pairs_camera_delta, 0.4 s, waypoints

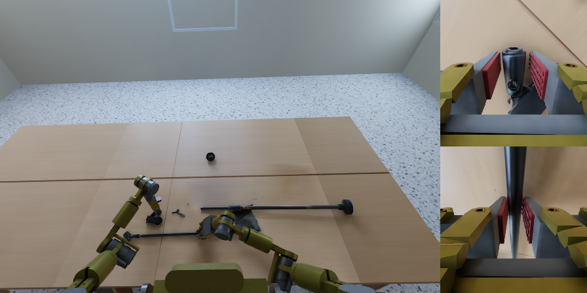R -118 484 1198, -44 51 74, 4 83 -55, 16. L -381 392 1299, 1 65 76, 65 57 -50, 32. Camera 1213, -3 -70 -71

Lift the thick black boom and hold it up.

R: position x=+2 y=-33 z=-31 rotation rx=+0.5 ry=-0.3 rz=+0.0 grip=-16 | L: position x=+0 y=-11 z=-13 rotation rx=+0.0 ry=+0.0 rz=+0.0 grip=+7
